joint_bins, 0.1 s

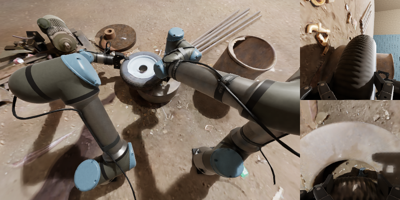R joints -58 -105 -101 -63 90 147, 551 -121 142, -1 0 -100, -90 43 1, 88. L joints -71 -130 -82 -93 27 37, 711 158 134, 8 -93 -35, 3 -35 94, 78. Camera 63 28 772, 44 -2 -90, -7 -100 -1

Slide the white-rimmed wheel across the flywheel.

129 126 130 128 128 129 255 129 127 130 125 129 130 185
